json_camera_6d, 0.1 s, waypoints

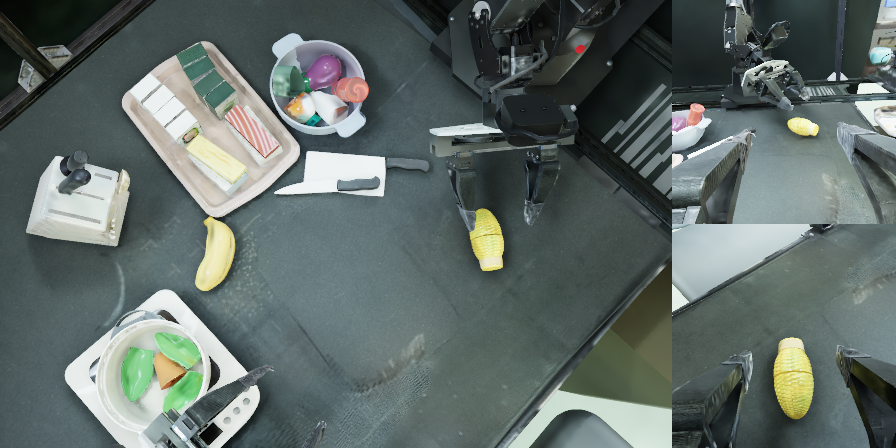R 186 -7 643, 9 96 25, -99 10 -4, 60. L -42 161 510, 69 -72 7, 72 68 -15, 60. Camera 706, 1 -23 -97
{"right": {"position": [0.186, -0.007, 0.643], "rotation": [0.064, 0.244, -0.968, -0.994, 0.102, -0.040], "gripper": 0.060}, "left": {"position": [-0.042, 0.161, 0.510], "rotation": [-0.066, -0.155, -0.986, 0.717, 0.680, -0.155], "gripper": 0.060}}

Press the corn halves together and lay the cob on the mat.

{"right": {"position": [0.182, -0.005, 0.640], "rotation": [0.070, 0.238, -0.969, -0.995, 0.091, -0.050], "gripper": 0.060}, "left": {"position": [-0.042, 0.161, 0.510], "rotation": [-0.066, -0.154, -0.986, 0.716, 0.681, -0.154], "gripper": 0.060}}
